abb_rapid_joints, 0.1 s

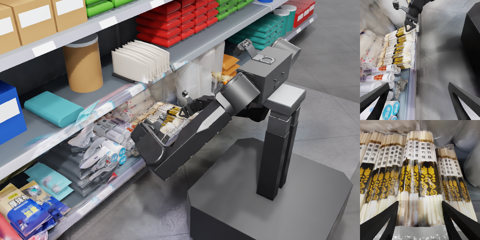R joints -17 10 13 -66 -15 -8 32, 653 -232 110, 74 0 -67, -1 -100 0, 68. L joints 34 -47 -50 87 12 -51 3, 524 159 248, 20 -79 -57, -94 1 -34, 96. Torso joints 272. Base. Camera -406 1289 1325, 48 -67 -56, -81 -58 0
T_ROB_R: MoveAbsJ [-16.9,10.5,13.3,-65.6,-15.3,-7.8,32.1], vmax, fine, tool0;
T_ROB_R: g_MoveTo 67.5;
T_ROB_L: MoveAbsJ [34.3,-46.7,-49.8,87.1,11.6,-50.8,3.1], vmax, fine, tool0;
T_ROB_L: g_MoveTo 95.9;
Set_torso [271.9];
Set_base [0.0,0.0,0.0];

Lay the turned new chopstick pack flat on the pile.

T_ROB_R: MoveAbsJ [-16.9,10.2,13.5,-65.6,-15.3,-8.1,32.1], vmax, fine, tool0;
T_ROB_R: g_MoveTo 26.4;
T_ROB_L: g_MoveTo 96.4;
